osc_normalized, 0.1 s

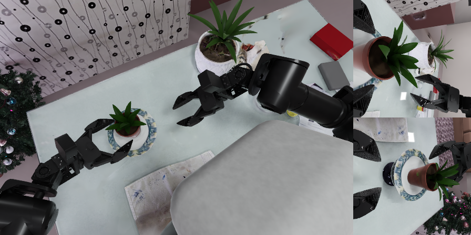R 355 -12 217, 7 76 -64, 100 -9 1, 50. L 368 169 216, 38 -82 -42, -91 -42 0, 92. Camera 152 62 858, 29 -10 -95, -34 -94 0

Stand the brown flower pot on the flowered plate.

[0.000, 0.000, 0.000, 0.000, 0.000, 0.000, -0.08, -0.009, 0.028, 0.021, 0.000, 0.000, 0.000, -1.00]
